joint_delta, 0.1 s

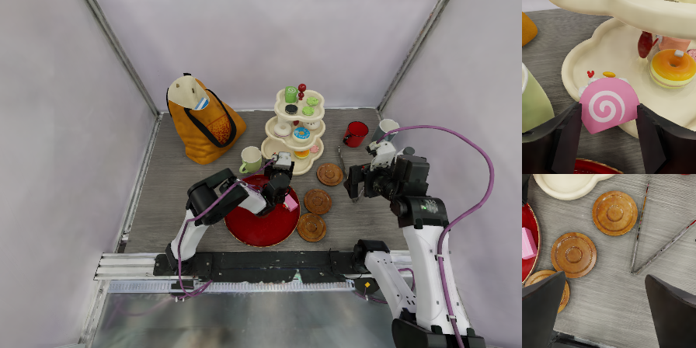R joints -5 40 49 -48 -15 -12, 217 -282 220, 77 21 -61, 26 -97 0, 82. L joints -57 126 58 60 -51 -4, 380 -41 80, 99 -10 -9, -11 -99 -4, 54. Camera -116 16 854, 50 2 -87, -1 -100 -2

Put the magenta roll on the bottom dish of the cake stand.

R500500500500500500501 L530538542521495500489
